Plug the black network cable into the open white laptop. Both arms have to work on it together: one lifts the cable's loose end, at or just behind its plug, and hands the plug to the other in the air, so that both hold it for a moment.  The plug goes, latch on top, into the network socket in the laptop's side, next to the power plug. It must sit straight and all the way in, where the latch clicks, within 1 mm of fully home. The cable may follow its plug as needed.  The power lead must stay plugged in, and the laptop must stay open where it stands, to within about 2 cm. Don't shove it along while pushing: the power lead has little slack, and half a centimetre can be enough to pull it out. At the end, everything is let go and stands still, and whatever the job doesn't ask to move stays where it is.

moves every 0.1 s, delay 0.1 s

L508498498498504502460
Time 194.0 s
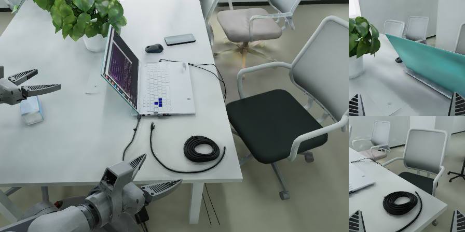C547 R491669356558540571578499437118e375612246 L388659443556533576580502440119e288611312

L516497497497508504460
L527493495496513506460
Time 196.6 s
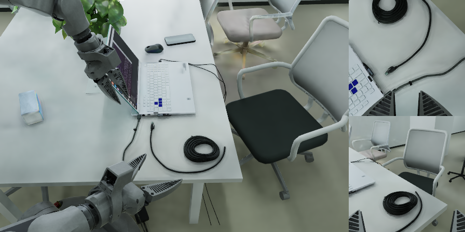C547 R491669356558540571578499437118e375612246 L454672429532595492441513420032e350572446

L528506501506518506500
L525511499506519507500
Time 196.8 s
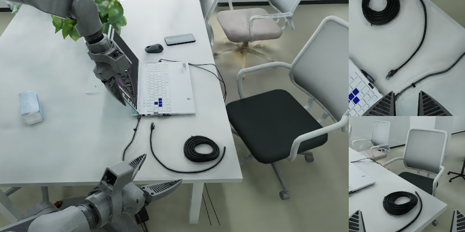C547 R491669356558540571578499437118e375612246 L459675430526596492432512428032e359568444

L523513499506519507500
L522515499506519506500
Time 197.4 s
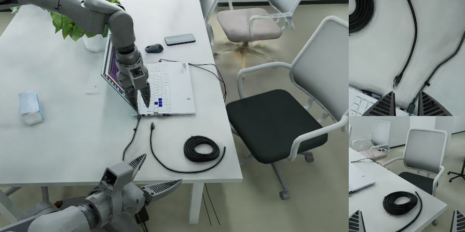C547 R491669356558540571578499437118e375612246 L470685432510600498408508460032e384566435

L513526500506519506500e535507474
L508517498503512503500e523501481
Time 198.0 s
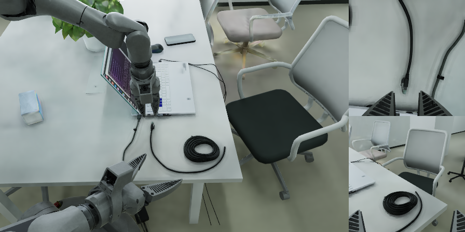C547 R491669356558540571578499437118e375612246 L475696434502600505401503487032e398570424

L502511499502507502500
L502509500501506501500e510500488
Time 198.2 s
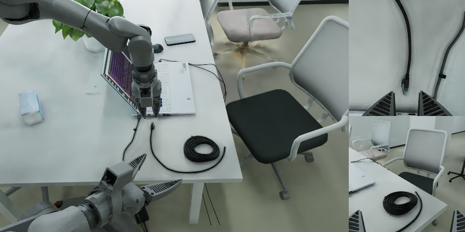C547 R491669356558540571578499437118e375612246 L476698434501600507400502492032e400571422

L501508500501505501500e509498488
L506502500502504500500
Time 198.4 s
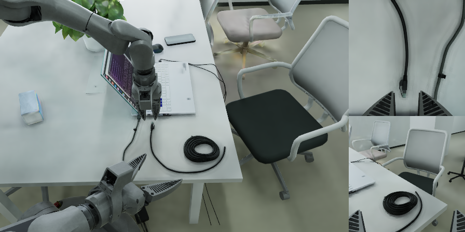C547 R491669356558540571578499437118e375612246 L475701434500600508400500496032e402572421

L505502500501503500500
L502505500501503500500
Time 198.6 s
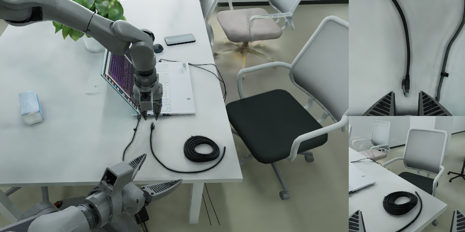C547 R491669356558540571578499437118e375612246 L476701434500600509400500498032e403572419

L501506501501504501500
L501505500501503501500
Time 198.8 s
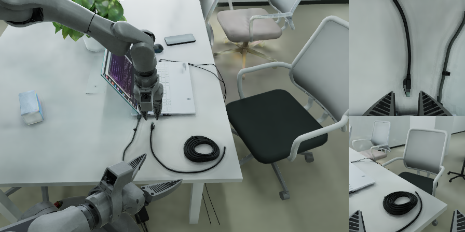C547 R491669356558540571578499437118e375612246 L477702435500600509400500500032e404572418

L500503499
L499502499e503497496
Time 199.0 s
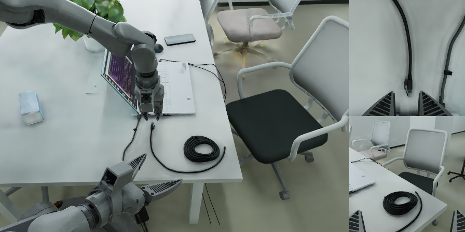C547 R491669356558540571578499437118e375612246 L477703435500600510400500502032e404573418

Le502497496
L502498499
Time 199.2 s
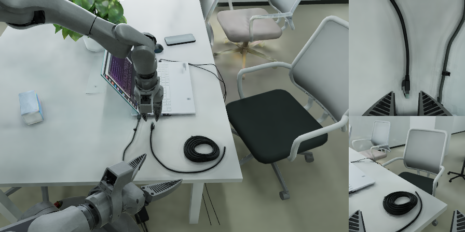C547 R491669356558540571578499437118e375612246 L476703435499599510400499502032e405573417

L502498499
hold
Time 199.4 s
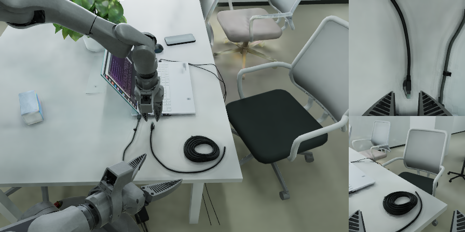C547 R491669356558540571578499437118e375612246 L477703434499599510400499502032e405573417

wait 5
L499508501
L499515503
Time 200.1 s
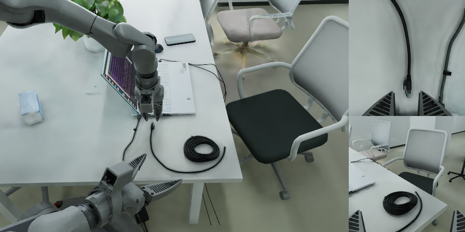C547 R491669356558540571578499437118e375612246 L477703435500599510400500502032e405573417

L498520502
L499519501
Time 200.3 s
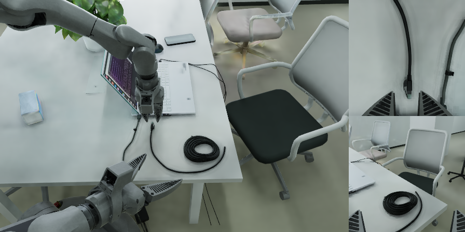C547 R491669356558540571578499437118e375612246 L477706435500599510400500502032e405575416

L498517501
L498512501
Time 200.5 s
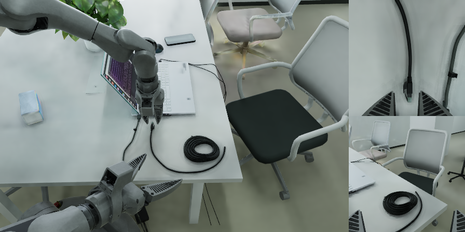C547 R491669356558540571578499437118e375612246 L477709436500600510400500502032e406577416

L499510501
L499509500
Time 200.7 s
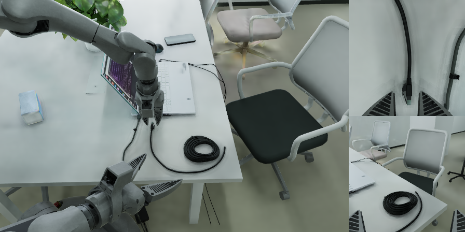C547 R491669356558540571578499437118e375612246 L477711436500600510400500502032e406579415

L499509500
L499508501
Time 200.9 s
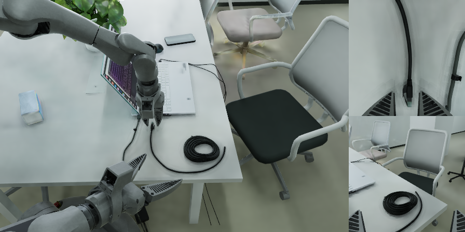C547 R491669356558540571578499437118e375612246 L477712436500600510400500502032e407580415

L499506501
L498506500
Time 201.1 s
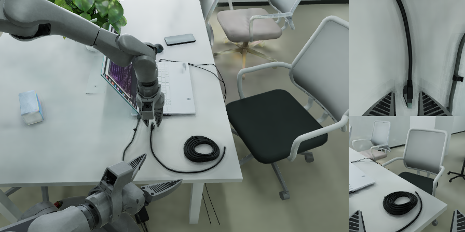C547 R491669356558540571578499437118e375612246 L477713436500600510400500502032e407581414

L499506501
L499507501e503503495
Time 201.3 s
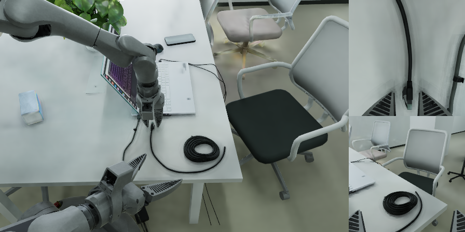C547 R491669356558540571578499437118e375612246 L477714436500600510400500502032e407581414

L499506500
L500502498
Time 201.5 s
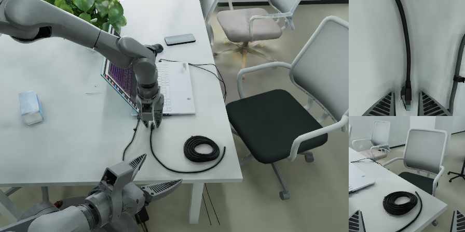C547 R491669356558540571578499437118e375612246 L476715437499599510400499502032e407582413

hold
hold
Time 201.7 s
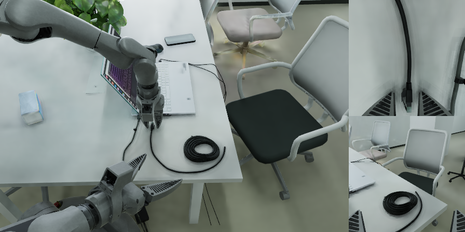C547 R491669356558540571578499437118e375612246 L477716436500599510400499502032e408582413

hold
hold
R498504506502497503460 L500500501500499500469
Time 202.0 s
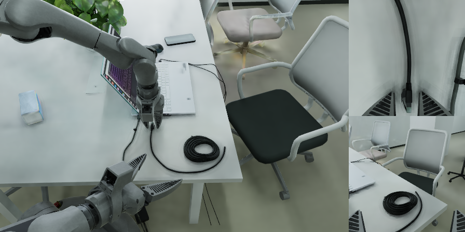C547 R491669356558540571578499437118e375612246 L477716436500599510400499502032e408582413

R496507512503495506460 L500500501500499500469
R495512519504492509460 L500500501500499500487
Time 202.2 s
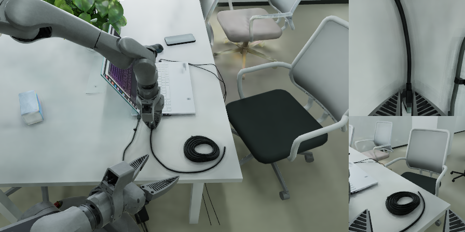C547 R491670358555540573579502439087e376614246 L477716436500599510400499502014e408582413

R494514525506490510460 L500500500500500500488
R494515528507490511460 L500500500500500500488
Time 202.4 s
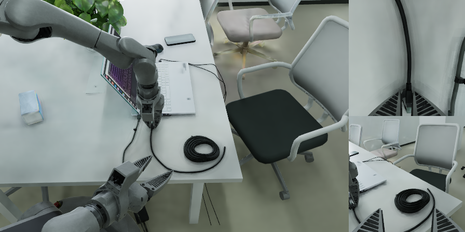C547 R489673362548541578582509444054e380620247 L477716436500599510400500502013e408582413

R494515528507490511484
R494514528506489511500 L499491496500499497490
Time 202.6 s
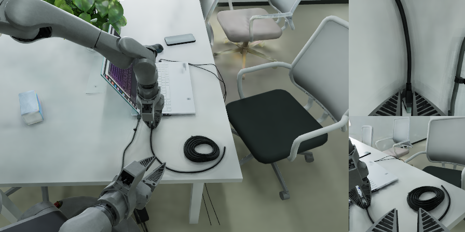C547 R487676367539541583585519451026e385628249 L477716436500599510400500502013e407582413

R494514529506489511500e539536509 L498482492500499495490
R494514530507489511500 L496475493501499488490
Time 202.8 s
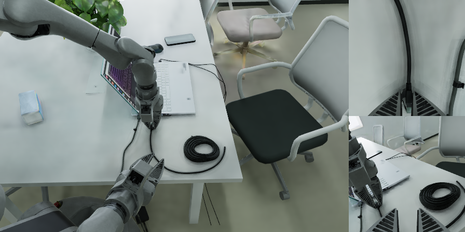C547 R486679372529540587586528458025e392635251 L476714434502600510400502501013e406579416

R494514530507489511500 L495474492501499483490
R495514530506490511500 L491477494501498481490
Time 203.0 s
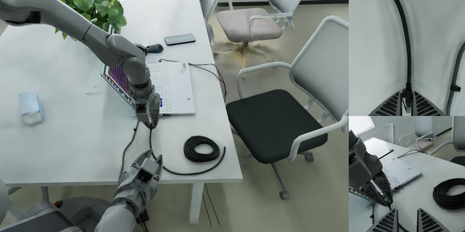C547 R484682378519538591587537467025e399641253 L476710432511599510401511501013e400572422

R495514531506490511500 L491480496501497481490
R494514533507489511500 L492485497500497482490
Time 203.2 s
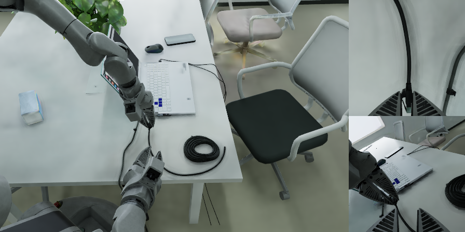C547 R482685384510535593585545474025e407647256 L475706430524596511403524500013e392566429

R491514536507489512500 L494487497500498482490
R496508523504494507500 L496492499501499489490
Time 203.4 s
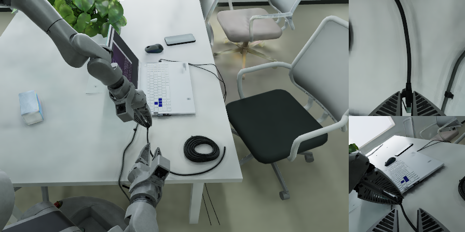C547 R480689390500532595583553483025e413651260 L473704428536593511407537498013e385564433

R496507523504494506500 L497494499501499490490
R491510529505492509500 L500493498501499486490
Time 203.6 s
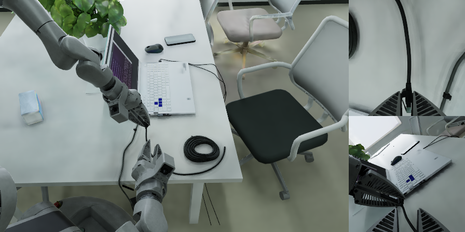C547 R480691394494529596581557487025e419654264 L473702428543589512410544498013e380565436

R495507525504493507500 L496497498500499489490
R496505524504494505500 L496498498500499491490
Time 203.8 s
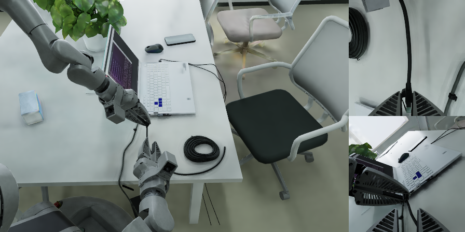C547 R478693399488526596578562493025e423656268 L473701428551585513414552497013e377566439

R493507525504495506500 L499497499500499490490
R496506524503496505500 L498499498500499491490e482518509
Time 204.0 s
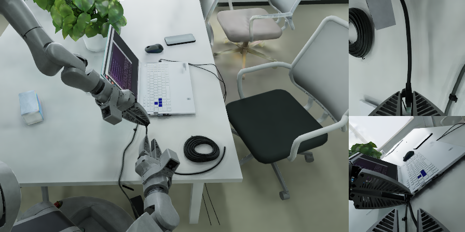C547 R476695404483523596576565498025e427658272 L472700428557581513418557497013e374568440

R498503520503496504500 L498499498500500493490e484516507
R498501514502497502500 L498500498500500495490
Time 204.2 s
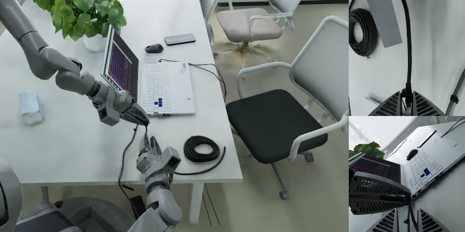C547 R475696408480521596573568501025e429659276 L472700427561578514422562497013e370571442

R499501512 L499500499500500496490
R498501511501499500500 L500500499500500496490
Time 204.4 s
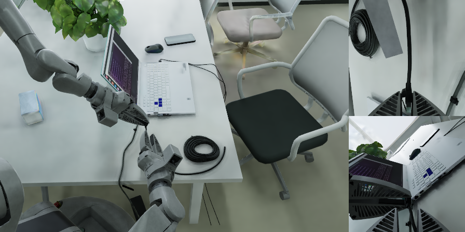C547 R475697410478519596572569503025e431660278 L472700427564576514424565496013e368573443

R498502510 L500500499500500496490
R498501508501499501500 L499500499500500497490
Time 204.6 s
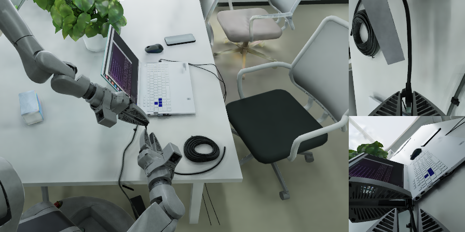C547 R475697412477519595572569503025e432660280 L472700427566574514425567496013e367574443

R498501507
R499501507 L500499499500500498490
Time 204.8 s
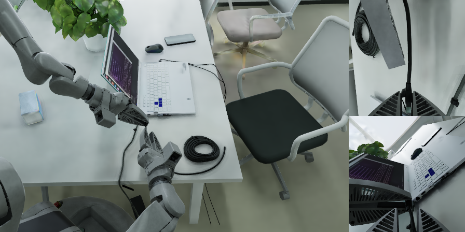C547 R474697413477519595571570504025e432660281 L472700427567573514426568496013e367575443

R498501507 L501499499500500497490
R498501506
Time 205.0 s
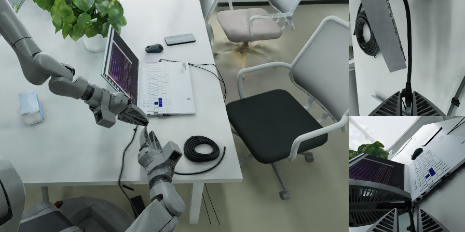C547 R474698414476518595571570504025e432660282 L472699427568572514427569496013e366576443

R498501505 L500500500500500498490
R500501504
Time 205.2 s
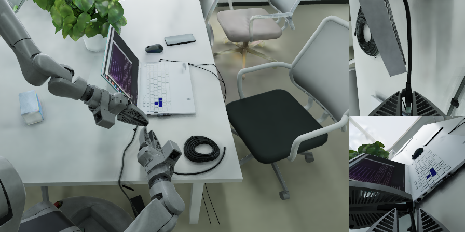C547 R474698415476518595571570505025e432660282 L472700427568572514428569496013e366576444

R500501502
R500501501
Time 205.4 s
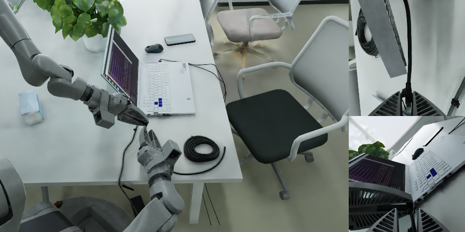C547 R474698416476518595571570505025e432660283 L472700427569571514428570496013e365577444

R500502501
R500502501
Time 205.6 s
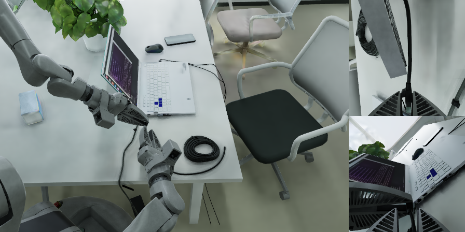C547 R474698416476518595571570505025e433660283 L472699427569571514429570496013e365577444

hold
hold
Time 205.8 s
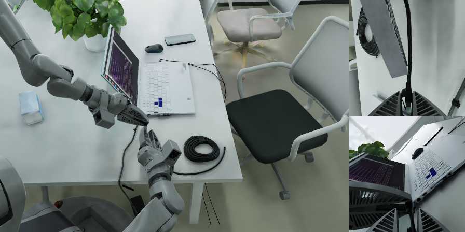C547 R474698416476518595571570504025e432660283 L472699427569571514429570496013e365577444

hold
R499501505
R499503509
R500501507
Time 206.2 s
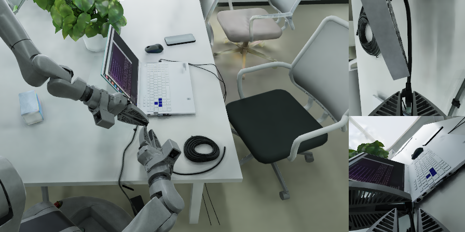C547 R473698417476518595571570504025e433661284 L472699427569571514429570496013e365577444

R501501506
R500501506
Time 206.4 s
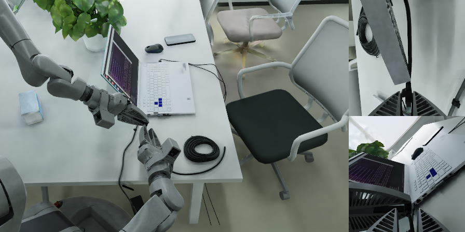C547 R473699418476518595571570504025e433661285 L472699427569571514429570496013e365577444

R499501506
R500501506
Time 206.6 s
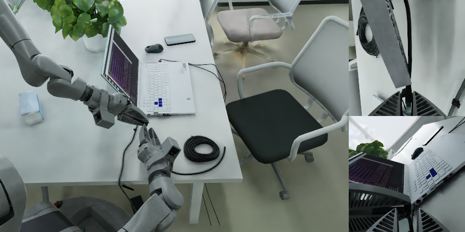C547 R473699419476518595571570504025e433661286 L472699427569571514429570496013e365577444

R500501504
R500501504
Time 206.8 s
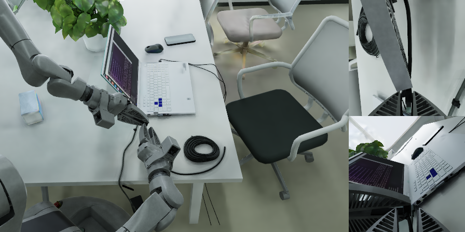C547 R473699420476518595571570504025e433661286 L472699427569571514429570496013e365577444

R499501505
R499500504
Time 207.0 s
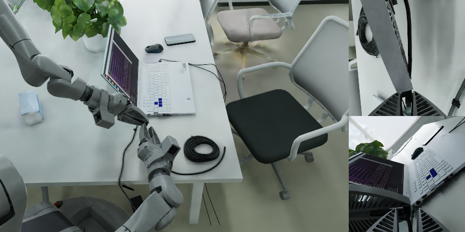C547 R473700421476518595571570504025e433661287 L472699427569571514429570496013e365577444

R500500502
hold
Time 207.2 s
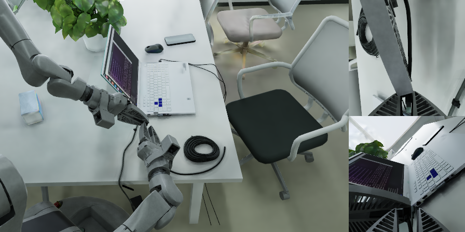C547 R473700422476518595571570504025e433661287 L472699427569571514429570496013e365577444

hold
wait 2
R500500500500500500475
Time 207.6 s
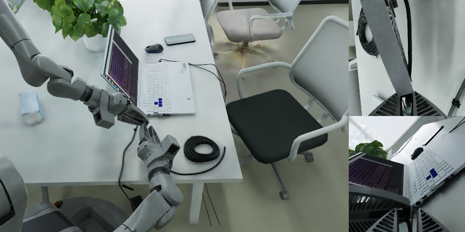C547 R473700422476518595571570504025e433661287 L472699427569571514429570496013e365577444

R500500500500500500475
R500500500500500500492
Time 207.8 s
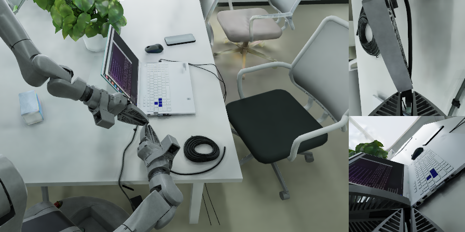C547 R473700422476518595571570505007e433661287 L472699427569571514429570496013e365577444

R501500500499500500495
R501500500500500500495
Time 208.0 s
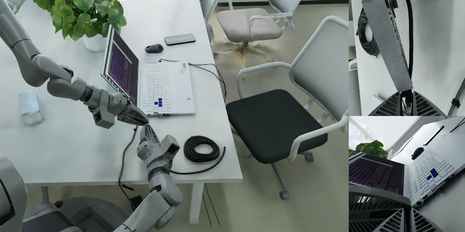C547 R473699422476518595571570505006e433661288 L472699427569571514429570496013e365577444

R501500500500500500495
hold
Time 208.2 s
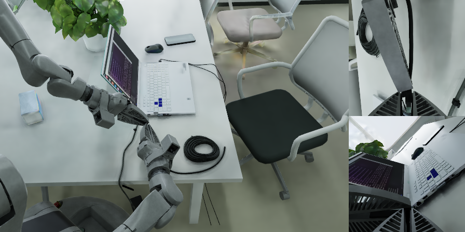C547 R473699422476518595571570505006e433661288 L472699427569571514429570496013e365577444

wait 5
L500500499500500500528
L500500499500500500528
L500500500500500500523
